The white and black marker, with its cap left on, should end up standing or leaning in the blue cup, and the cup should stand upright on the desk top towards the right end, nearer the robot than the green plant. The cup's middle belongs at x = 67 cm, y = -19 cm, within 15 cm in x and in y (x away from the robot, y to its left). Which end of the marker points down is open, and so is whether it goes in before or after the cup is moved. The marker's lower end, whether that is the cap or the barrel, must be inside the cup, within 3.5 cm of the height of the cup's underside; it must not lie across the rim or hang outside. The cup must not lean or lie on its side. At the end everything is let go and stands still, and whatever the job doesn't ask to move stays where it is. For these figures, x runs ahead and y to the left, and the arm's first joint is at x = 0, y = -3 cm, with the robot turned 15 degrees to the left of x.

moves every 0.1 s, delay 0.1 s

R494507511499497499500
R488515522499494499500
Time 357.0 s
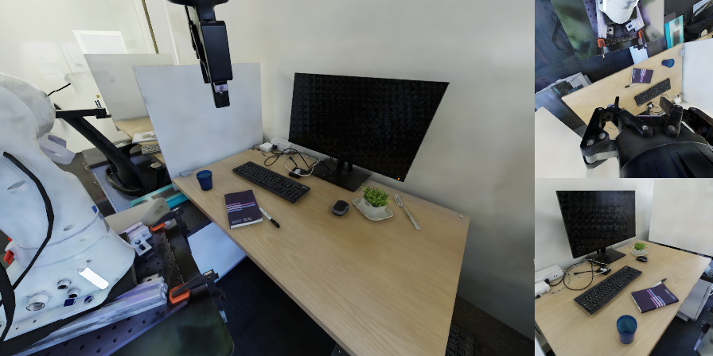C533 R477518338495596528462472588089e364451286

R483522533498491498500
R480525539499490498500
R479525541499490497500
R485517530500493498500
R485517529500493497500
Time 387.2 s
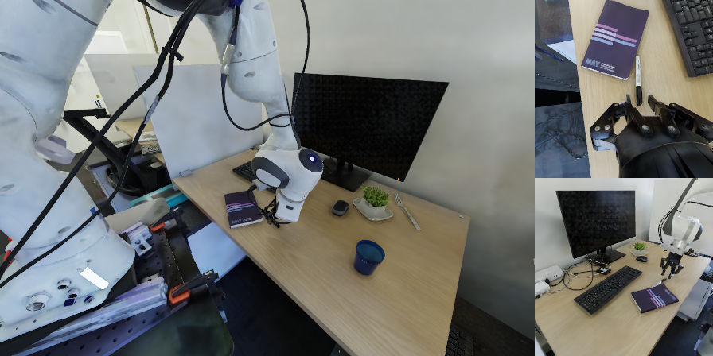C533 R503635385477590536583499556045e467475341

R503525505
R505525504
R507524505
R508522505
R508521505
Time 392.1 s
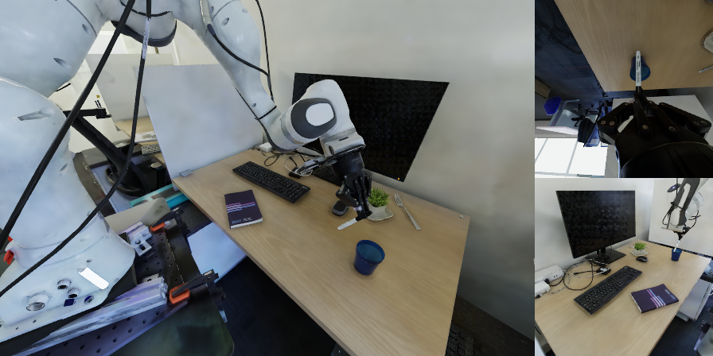C533 R565592341536582454578501563012e444475371

R525500488493499492490
R521500491494499493490
R519499493495499494490
R517499494496499494490
R516499494497499495490
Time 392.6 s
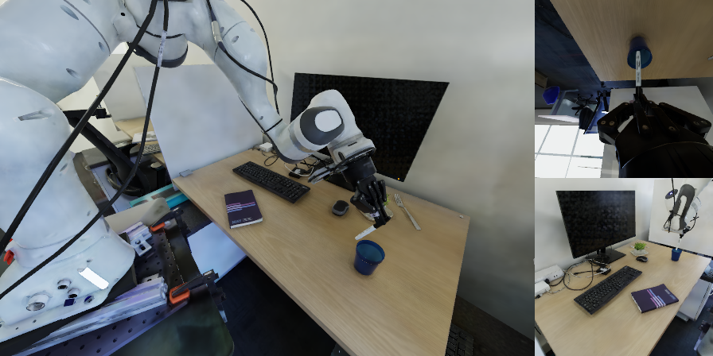C533 R572591336541575448577502563012e446483374

R514500495497499495490
R513500495498499495490
R512500495498499495490
R512501495498499496490
R510501496499499496490
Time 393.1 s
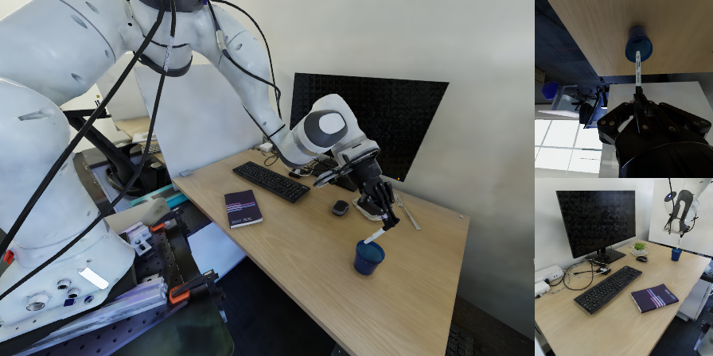C533 R576591333544571445577502564012e447487376

R508501498500499497490
R506501499
R504501500
R504501500
R503501500
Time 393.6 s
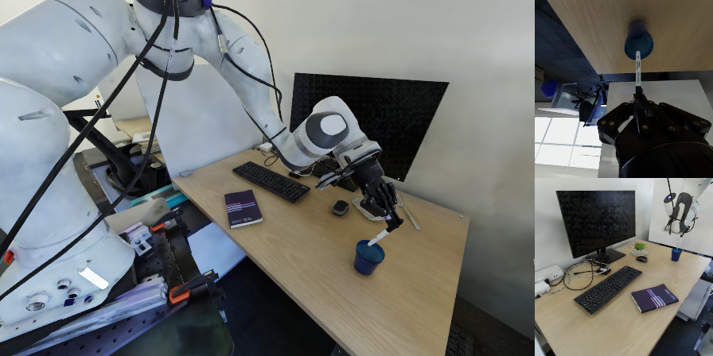C533 R577591333545570444577502564012e447489376

R502502500
R501503500
R499503501
R498503502
R498501503
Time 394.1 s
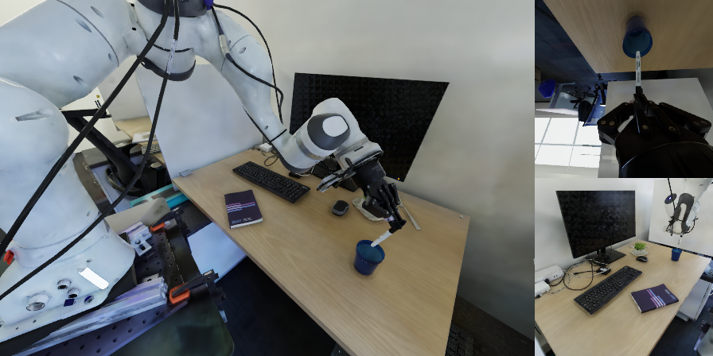C533 R578591332546569445577500564012e448489376

R498500503
R498499502
R499498501
R499498500
hold
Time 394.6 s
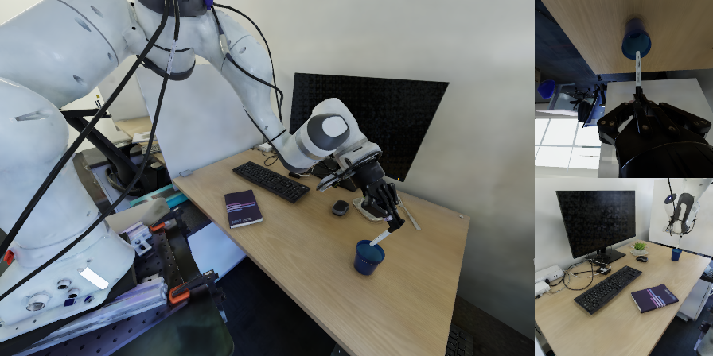C533 R578591333546570445577499564012e448488376

R498500499
R498501499
R498501499
R498501499
R498500499
R498500499
R498500499
R498500499
R498500499
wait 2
R497506501
R495514502
R496526502
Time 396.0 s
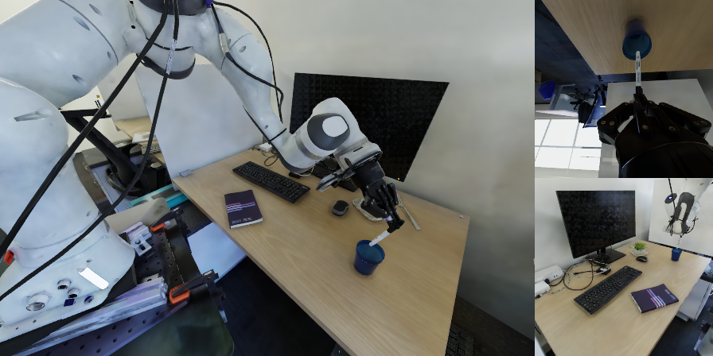C533 R577593333545570445577500564012e449489375

R498536501
R502542499
R507547498500501497490
R511544498500500496490
R514540499500500495490
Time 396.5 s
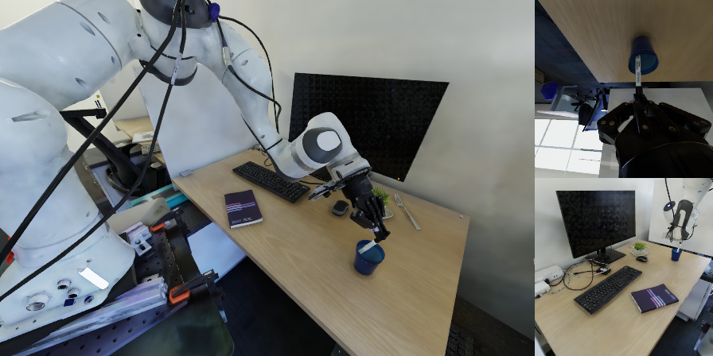C533 R573605333543572445577504564012e450493376

R515534499500500495490
R515529500501500495490
R515524501501501495490
R514521500502501495490
R513516500502501496490
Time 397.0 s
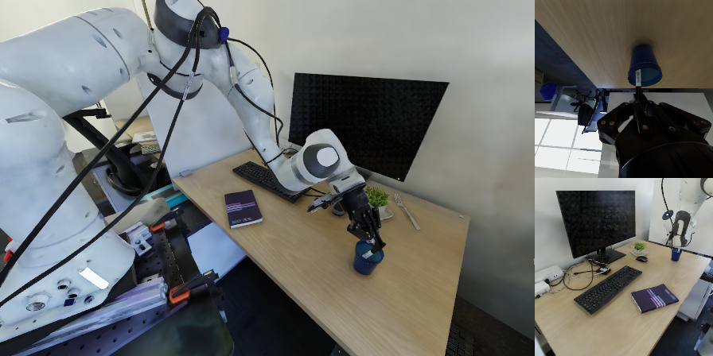C533 R573614333543571444577504564012e452500377

R512513500502500496490
R511510500502500496528
R511509500501500496528
R510509500501501496528
R510510500501501496519
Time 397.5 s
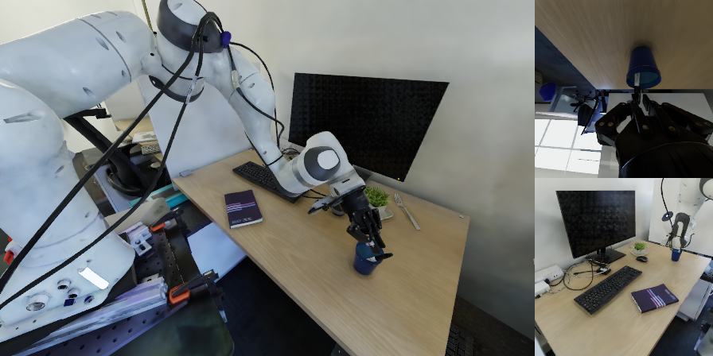C533 R574615334544571445577503564030e453502377

R503498506501500496512
R495485512
R489461517500500498524
R483441519499500499522
R479432515500501501540
